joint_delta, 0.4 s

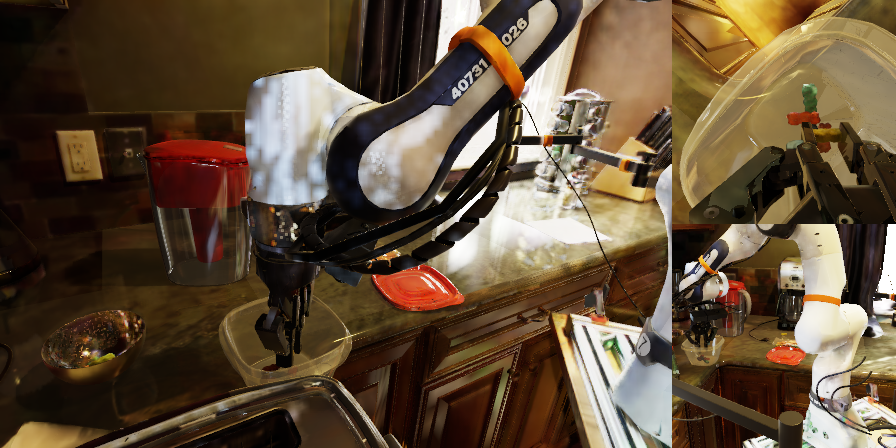R joints 16 14 8 -121 -2 136 20, 527 231 59, -1 2 -100, -8 100 2, 26. Camera 345 594 409, 30 -88 -38, -94 -34 4

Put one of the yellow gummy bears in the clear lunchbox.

R506517492495475525516474
